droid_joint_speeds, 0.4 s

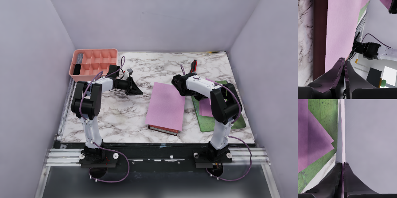R joints 27 110 75 -69 65 17, 313 -309 140, 31 -85 -42, 11 -41 91, 3. L joints -10 112 66 -11 63 -38, 349 85 111, 9 -92 -39, 7 -38 92, 0. Camera -175 52 946, 49 -2 -87, -1 -100 1

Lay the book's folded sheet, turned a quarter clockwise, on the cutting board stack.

[-0.01, 0.00, 0.00, 0.00, 0.00, -0.01, 1.00, 0.00, 0.00, 0.00, -0.01, 0.00, 0.00, 1.00]
